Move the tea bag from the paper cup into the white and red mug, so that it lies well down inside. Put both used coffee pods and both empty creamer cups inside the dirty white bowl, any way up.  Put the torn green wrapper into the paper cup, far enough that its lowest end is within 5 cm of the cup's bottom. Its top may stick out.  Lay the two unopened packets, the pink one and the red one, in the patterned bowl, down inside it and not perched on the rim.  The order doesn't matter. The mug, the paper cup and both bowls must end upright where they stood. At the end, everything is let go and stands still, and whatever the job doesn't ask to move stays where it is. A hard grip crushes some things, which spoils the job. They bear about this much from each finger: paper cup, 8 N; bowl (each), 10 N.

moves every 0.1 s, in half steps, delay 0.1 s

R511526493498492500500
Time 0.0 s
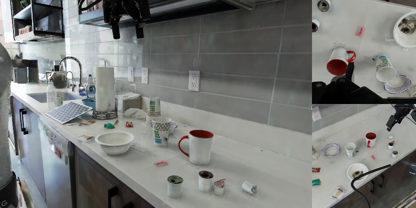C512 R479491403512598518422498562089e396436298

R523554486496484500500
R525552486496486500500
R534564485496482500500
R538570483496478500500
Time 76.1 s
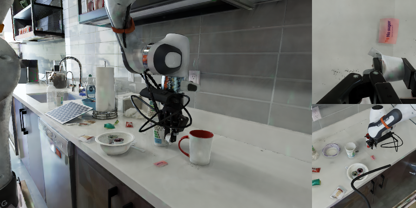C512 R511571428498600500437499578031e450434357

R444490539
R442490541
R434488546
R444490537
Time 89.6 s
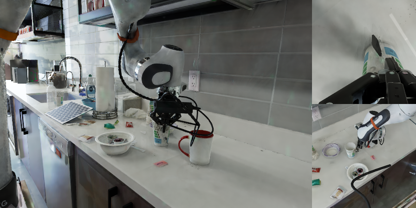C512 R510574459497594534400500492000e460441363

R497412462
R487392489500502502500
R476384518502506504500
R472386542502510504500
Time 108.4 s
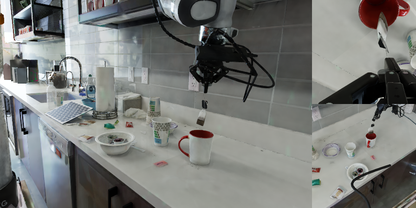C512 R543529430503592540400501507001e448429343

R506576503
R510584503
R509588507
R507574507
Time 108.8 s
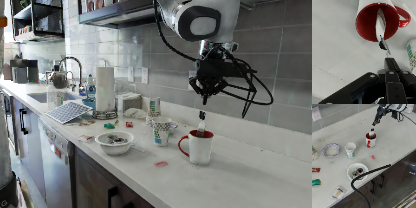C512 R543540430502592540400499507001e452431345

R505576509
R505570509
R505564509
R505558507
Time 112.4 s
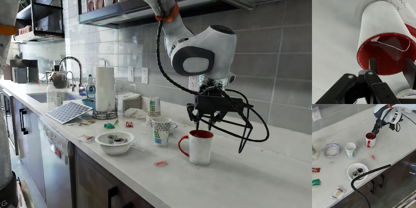C512 R544561431503591541400500506040e460436351

R462432495486478497507
R433438490480474498507
R423458485480474500506
R407484479478476500505
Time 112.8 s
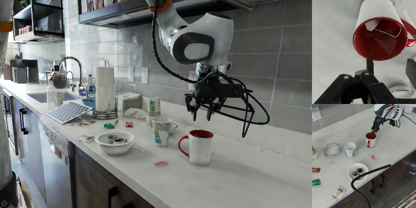C512 R539551432501593537400504494047e455433348

R400502473478476500505
R394512470476476498500
R416510472482484498500
R418516474480482498506
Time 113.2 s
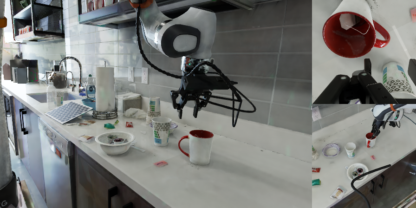C512 R525552430499596529402505481052e449430346

R418524474478478498506
R416532476478476496505
R420550479476472496505
R432564480474470496505
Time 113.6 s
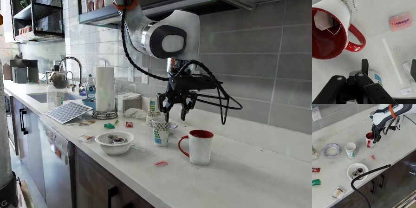C512 R514556428498598520405504468059e445429346

R447566483476474494500
R469580489478476494505
R484592495480476494505
R494600499482478494500
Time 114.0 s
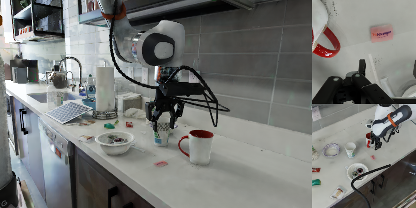C512 R507565425498600509411503454068e446430349

R500580502486484497500
R506572505488488497500
R509560507490490497500
R513552509490492495500
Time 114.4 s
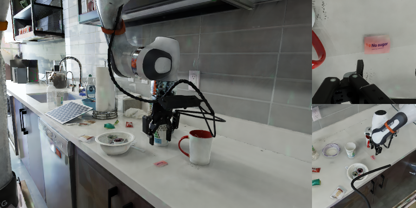C512 R505576424498600504416501446068e451433353

R515548511492494495500
R515544511492496495500
R515538509494498497500
R515534509
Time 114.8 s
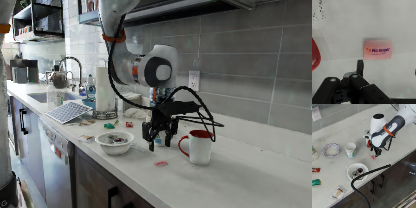C512 R505581424499600501418500443068e454435356

R515532507
R515532507
R515532507
R513528507
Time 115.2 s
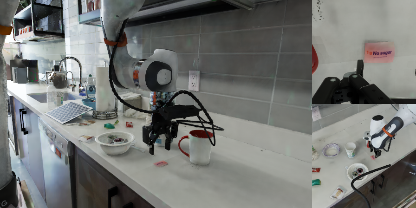C512 R505584424499600501418500443068e456437358

R513522507
R513516507
R513512507
R513512507
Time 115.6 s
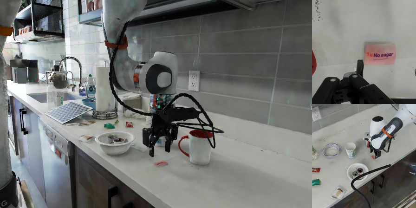C512 R505585425499600501418500443068e457438359

R509512507
R506510505
R504506502
hold
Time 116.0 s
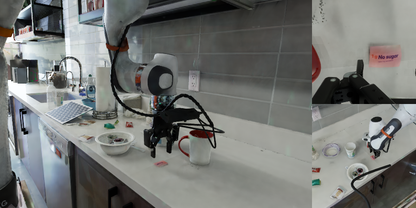C512 R507587426500600500418500443068e458439360

hold
R500496498
R498496498
R498496498
R498496498
R498496498
R498496498
R498496498
R498496498
R498496498
R498496498
R498498498
R498498496
R496498496
R496500496
R496500496
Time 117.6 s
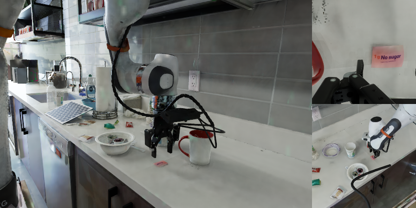C512 R507587426500600500418500443068e458439361

R496500496
R498506498
R502510500
R506514503
R506514505
R506520505
R506526505
R506530505
R508532505
R509534507
R511532509
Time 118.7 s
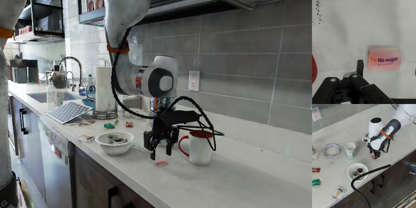C512 R506589425499600498418498443068e459440361

R513530513
R515530513
R515528515
R515526515
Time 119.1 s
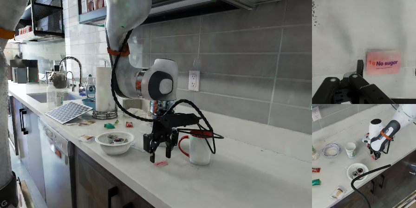C512 R506591424499600498418498443068e460441362

R515526515
R515526515
R516526518
R516526518
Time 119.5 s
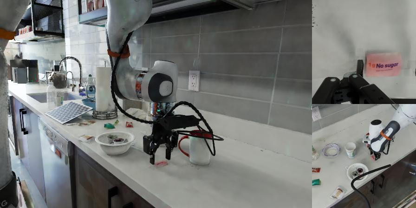C512 R506593424499600498418498443068e460441363

R516526518
R516526518
R516526518
R514526517
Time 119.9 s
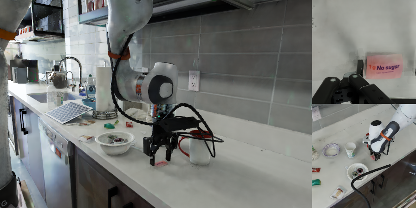C512 R506594424499600498418498443068e461442363

R514526517
R514528517
R516528518
R516528518
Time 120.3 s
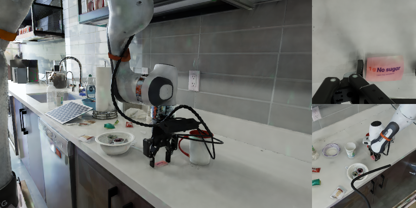C512 R506595424499600498418498443068e462443364

R516528518
R514530517
R514530517
R512530517
R512530517
R500500500500500500500
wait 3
R502500502500500500494
R503498506502500500494
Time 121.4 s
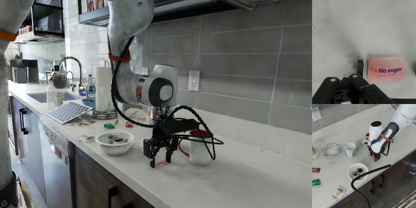C512 R506596424499600499418499443068e462443364

R503498508502500498486
R503500510502500498492
R503500510502500500460
R501504508502500500460
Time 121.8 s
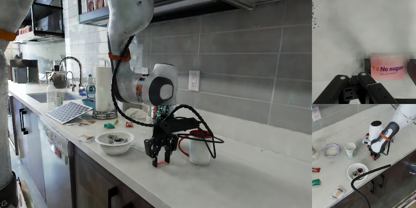C512 R507595425500600499418499443051e462443364

R501504508502500500460
R501506506502500500460
R499506506502500500460
R499506506502500500460
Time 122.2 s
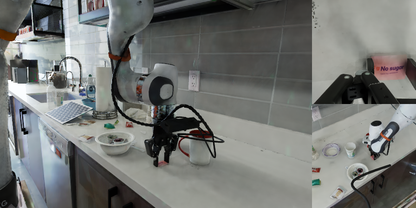C512 R507595425500600499418500443046e462443364

R501506506
R501506506
R501506506
R501504506
R501504506
R501504506
R502504504
R500506504
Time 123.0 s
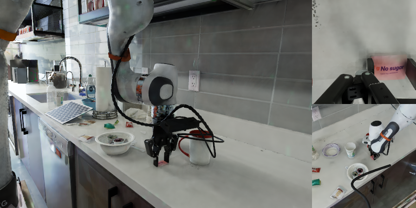C512 R507595425500600500418500442046e462443364

R500504502
R500504502
R500504502
R500504502
R500470502500502500490
R500434502500506500490
R502386504502514500490
R500344500502520500490
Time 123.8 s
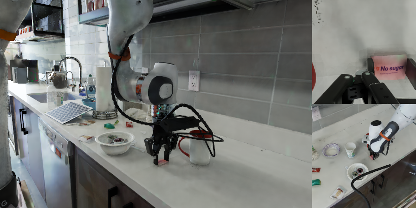C512 R507591428500600502417501445046e459441362

R501324516500528500490
R499322534500532500490
R495362554500530500490
R494404566500528502490
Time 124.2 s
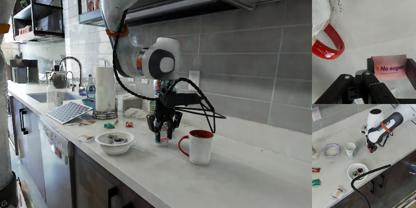C512 R509571433501600505411503455046e453435356

R495438574498526504490
R495464556496520504490
R500478564496518504490
R503486573496518504490
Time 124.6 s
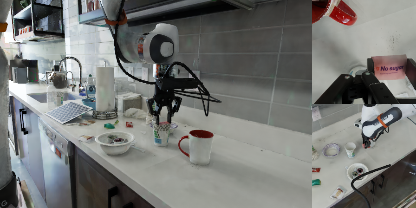C512 R508561445502600508406504465046e451435357

R506488583496520502490
R508490569496516502490
R510490571494516501490
R511488575494516499490
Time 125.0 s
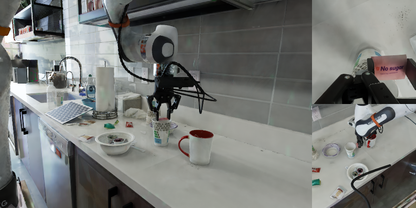C512 R508561457501600509404503473046e454438363

R514484586494518499490
R514486568494514499490
R516486570492514497490
R517486574492516497490
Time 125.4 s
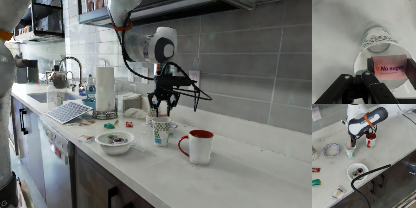C512 R509561469500599511402502479046e457443369

R518484584492518497490
R518486568492514497490
R522486570492514495490
R523486574492516495490
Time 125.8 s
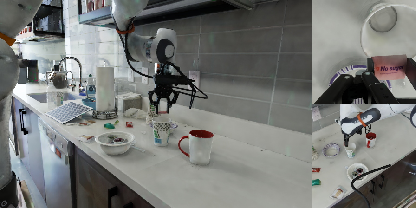C512 R509561481500599512401501486046e459450376

R524484585494518495490
R522484568492516495490
R523488572493516493490
R523492576493518493490
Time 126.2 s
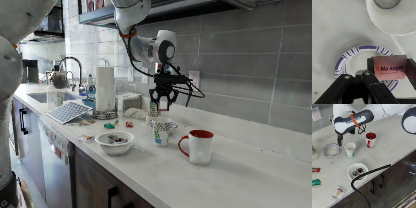C512 R510560492500599513400501492046e460456382

R524492589495520493490
R522492572495516493490
R522512568495518493490
R524528564495522493490
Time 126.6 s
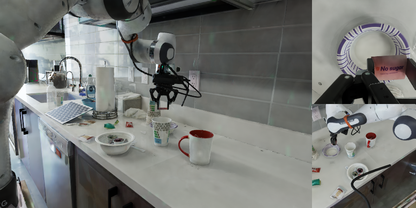C512 R511562505500599514400500500046e461468390

R524542568495524491490
R521532554495520491490
R518544540495518491490
R516554526495518491490
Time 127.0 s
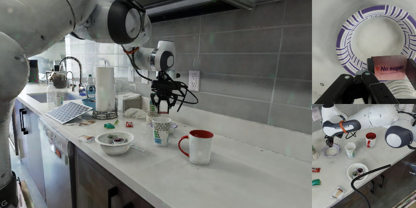C512 R512571513501599514400500510046e462481396

R516560518495520491490
R515542513495516491490
R515534511497514490490
R515526511499512490490
